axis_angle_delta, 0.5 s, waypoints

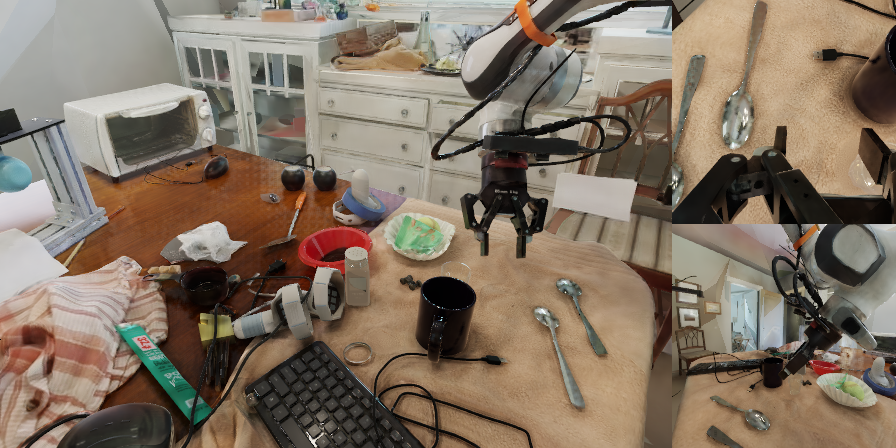R 451 -99 115, -27 58 -77, 88 48 6, 56. Camera 378 533 518, 46 -72 -51, -85 -53 -2

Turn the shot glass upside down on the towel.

position: 6.8 -0.9 -0.6; rotation: -0.35 0.43 0.83 7.2; gripper: 5.8
